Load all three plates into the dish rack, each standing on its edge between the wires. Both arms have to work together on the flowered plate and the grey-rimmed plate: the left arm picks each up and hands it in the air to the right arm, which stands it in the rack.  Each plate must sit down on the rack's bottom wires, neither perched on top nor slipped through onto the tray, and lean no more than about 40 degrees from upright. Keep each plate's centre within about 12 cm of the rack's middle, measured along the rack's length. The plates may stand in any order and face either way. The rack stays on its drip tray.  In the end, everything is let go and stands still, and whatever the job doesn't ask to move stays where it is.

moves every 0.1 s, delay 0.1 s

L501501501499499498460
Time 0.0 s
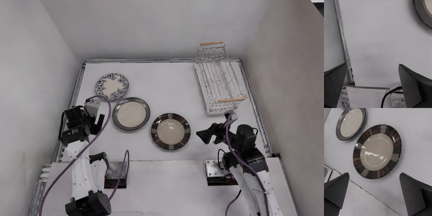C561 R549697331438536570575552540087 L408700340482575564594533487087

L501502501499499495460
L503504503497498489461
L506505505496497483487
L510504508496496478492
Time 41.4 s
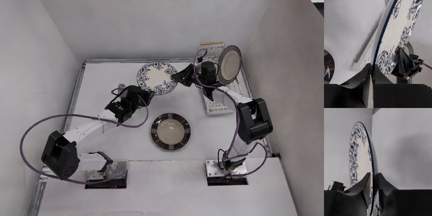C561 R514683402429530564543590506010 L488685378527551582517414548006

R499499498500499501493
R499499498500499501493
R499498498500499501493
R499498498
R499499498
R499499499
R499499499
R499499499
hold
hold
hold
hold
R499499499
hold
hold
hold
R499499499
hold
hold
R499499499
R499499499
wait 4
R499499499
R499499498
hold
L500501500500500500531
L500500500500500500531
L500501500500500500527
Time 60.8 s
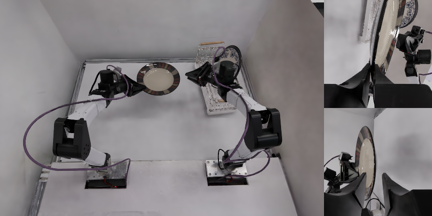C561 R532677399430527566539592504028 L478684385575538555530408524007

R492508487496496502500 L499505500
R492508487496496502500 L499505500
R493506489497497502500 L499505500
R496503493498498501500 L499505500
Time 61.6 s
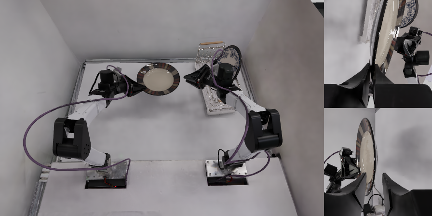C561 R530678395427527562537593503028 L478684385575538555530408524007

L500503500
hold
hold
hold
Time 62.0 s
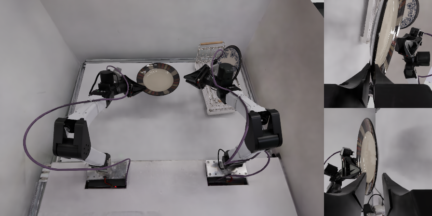C561 R530678395427527562537593503028 L477685385574539555530408525007

hold
R497502501499500500524
R493504502499500500524
R484507504499500501517
R478510508498501501500
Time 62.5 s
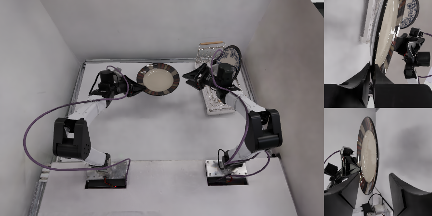C561 R528678395426527561537593503051 L477685385574539555530408525007

R476513513
R480517518498503500500
R487513520499504500500
R491507521501505500500
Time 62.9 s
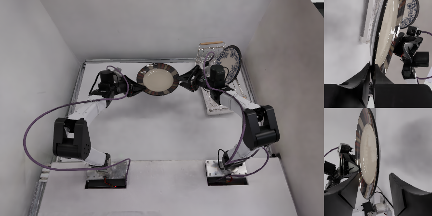C561 R520682394424529558536593501051 L477685385574539555530408525007

R492500520503504501500
R491497520503504501500
R491497519503503501500
R493497519503503500500
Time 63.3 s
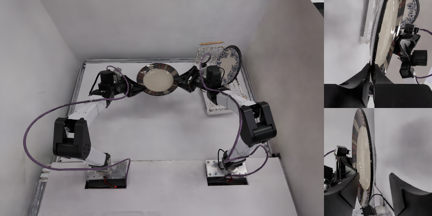C561 R518685396425529559536593500051 L477685385574539555530408525007

R493497518503503500500
R493498518503503500500
R494498517503503500500
R496498516502503500500
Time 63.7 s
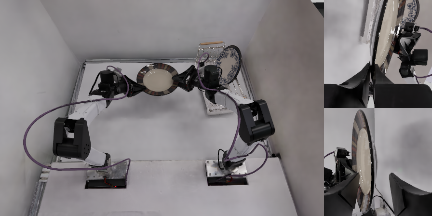C561 R516686397425529559536593500051 L477685385574539555530408525007

R498497515502503500500
R499495514502503500500
R499496513502503500500
R499496513502503500500
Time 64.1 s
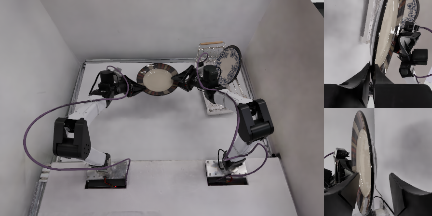C561 R515686398425529559536593500051 L477685385574539555530408525007

R499497511502502500500
R500499507
R500500503
hold
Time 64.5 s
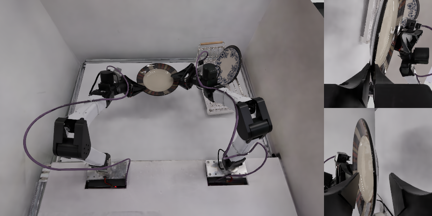C561 R515685401426528561536593501051 L477685385574539555530408525007

hold
hold
hold
hold
R500500500500500500460
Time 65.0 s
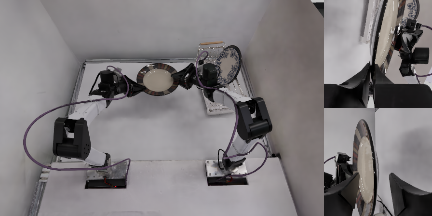C561 R515685401426528562536593501051 L477685385574539555530408525007

R500500500500500500460
R500500500500500500460
R500500500500500500487
R500499500500500500494
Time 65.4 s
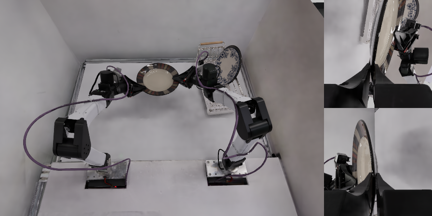C561 R515685401427528562537593501006 L477685385574539555530408525007

R500499499500500500494
R500499499500500500494
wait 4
L500500500500501501530
L500500500500501501530
L500500500500500500526
R498491500503499503494 L498504500
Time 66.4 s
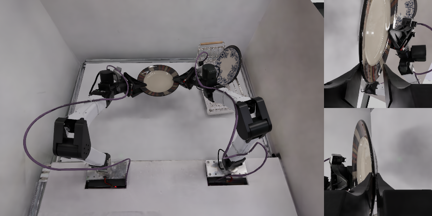C561 R516688401428532562539592498006 L478684385575537555529407523035

R498489501504499503494 L498504500498499502500
R498489501504499503494 L498504500
R498489501504499503494 L499504500
R498489501504499503494 L495503497
R498490501504499503494 L490502494
R505488500503499500494 L480499485
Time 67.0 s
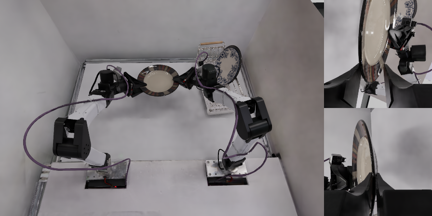C561 R515687401428531562538592498006 L477683385575537555529407523036

R513487500503500498494 L471495478
R526483499502501494494 L468494471
R537476498502502490494 L470499467496502501500
R543469497503502489494 L476508467493503500500
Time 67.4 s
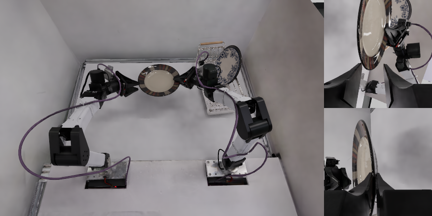C561 R518688401429532563541591499006 L468677382573535559529406520036

R544458497505502488494 L480514468492504500500
R542452497507501488494 L482515470491504500500
R541452495506500487494 L482514470492504500500
R531462492504499490494 L488514474492503500500
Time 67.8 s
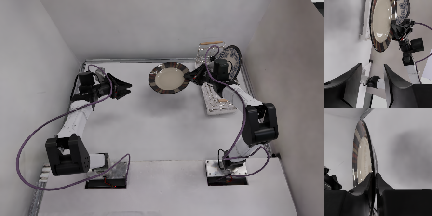C561 R532682403437539567551586499006 L460675377573535559529407520036

R532467490502499489494 L492512478493503499500
R533470488501499488494 L496511481494503499500
R539468488500499486494 L496510483494503499500
R533468488501499489494 L497510486495503499500
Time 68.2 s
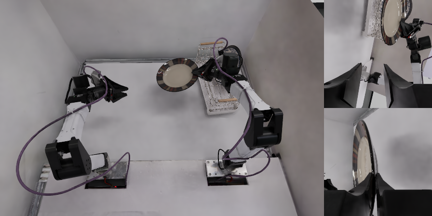C561 R542676404443544570561579500006 L457675373573537558530407521036

R534464487503500488494 L499509488495502499500
R533465485503500487494 L502508490495502499500
R539464485502500485494 L502508491496502499500
R533468486502501488494 L502507492496502499500
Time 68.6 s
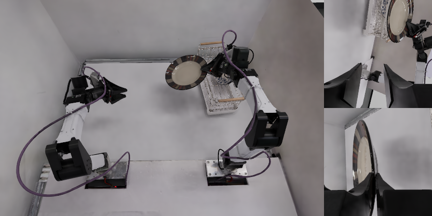C561 R552670405449548572569572501006 L456675371573537557530407522036

R537469486502502486494 L502507493496502499500
R537472485501502485494 L502507494496501499500
R541471484500502483494 L501506495497501499500
R533475486500502487494 L501505497
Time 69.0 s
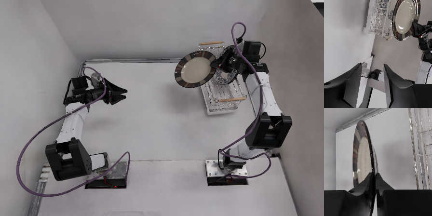C561 R562662405457550575578563503006 L456676370574538555530407523036

R535479487500503485494 L501505498
R536485487499503484494 L500504499
R539485486498503483494 L500504499
R545481489500504480494
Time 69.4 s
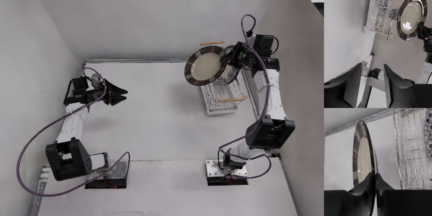C561 R572654404466551579585552503006 L456677369575538554530408524036

R548481492500504479494
R541487492499503481494
R537489496498502478494
R534490500498502476494
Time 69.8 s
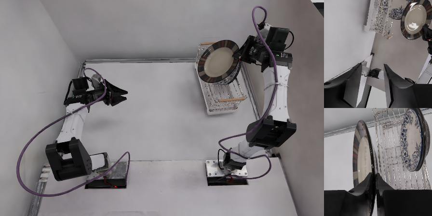C561 R584646405478551583593536502006 L456677369575538554529408525036

R529488508498501472494
R526487513499500470494
R521495517498500471494
R516503518497500473494
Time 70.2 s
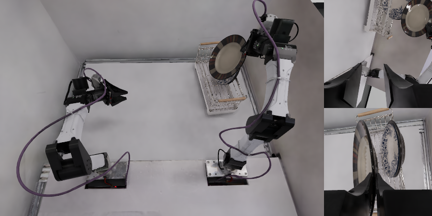C561 R592642410490552585599514502006 L456677369575538554529408525036

R511518518497500479494
R510528520497500483494
R511525516498501487494
R510528520500501488494
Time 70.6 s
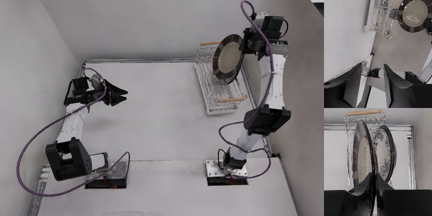C561 R592647417497555584600499505006 L456677369575538554529408525036

R509529523501501490494
R507529525502501491494
R506526523502501491494
R507521521502501492494
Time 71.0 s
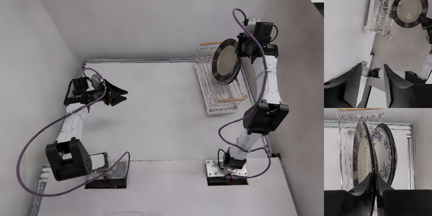C561 R592658422499556583600495505006 L456677369575538554529408525036

R507515517502501492494
R508511514502501492494
R508509511502501492494
R507508508501501493494
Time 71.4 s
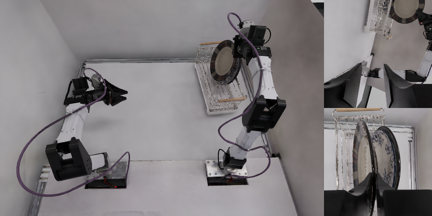C561 R592664427499555584600493506006 L456677369575538554530408524036

R507508507500501493494
R507509506500501493494
R507510506500501493494
R507510505499501494494
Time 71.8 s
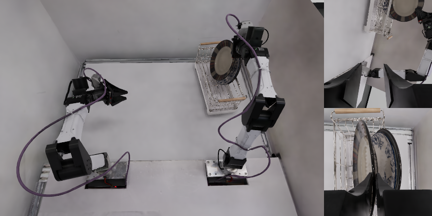C561 R592666430499554584600492506006 L456677369575538554530408524036

R507508504499501494494
R507505503499501494494
R507502501500501494494
R507500500500501494494
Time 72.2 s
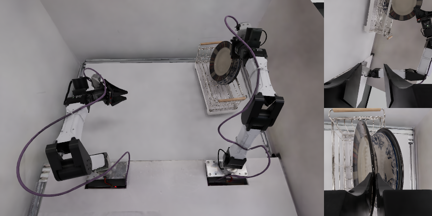C561 R592668431499554584599492506006 L456677369575538554530408524036

R507500500500501494494
R507500499500501494494
R506500499499501495494
R505500499499501496494
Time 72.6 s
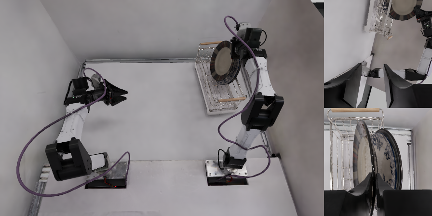C561 R593668431501554584599489506006 L456677369575538554530408524036

R503500499
hold
hold
hold
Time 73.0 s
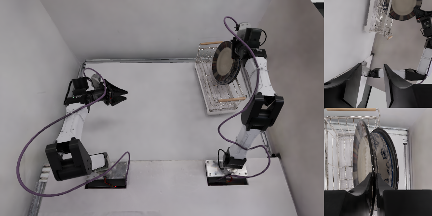C561 R594668431503554584599486505006 L456677369575538554529408524036

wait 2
R500502499
R500504499
R501507499
R501510499
R502512499
R502512499
R503508500
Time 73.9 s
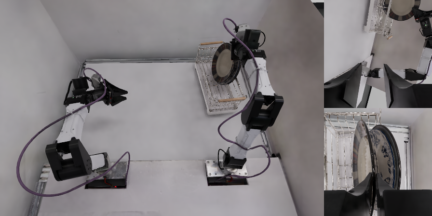C561 R594671430503556583599486505006 L456677369575538554529408524036

R503505502503500500494
R503503502504500500494
R503502502504500500494
R502502501504500500494
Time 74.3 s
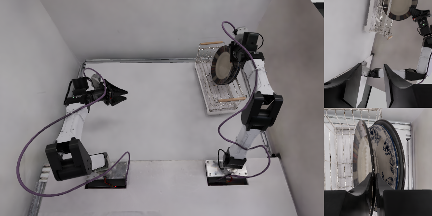C561 R594675431503557582599486506006 L456677369575538554529408524036

R502498501504500500494
R502497501504500500494
R502499499503500500494
R502499498
